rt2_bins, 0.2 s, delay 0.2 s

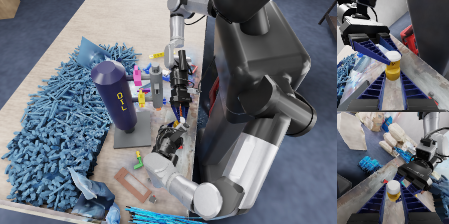R 191 39 127, -9 93 -37, 77 30 57, 34. L 217 43 91, -37 -86 -36, -73 51 -45, 34. Camera 278 469 887, -3 -53 -85, -100 5 0

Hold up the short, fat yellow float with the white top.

0 128 128 128 128 128 128 255 128 128 128 128 129 128 255
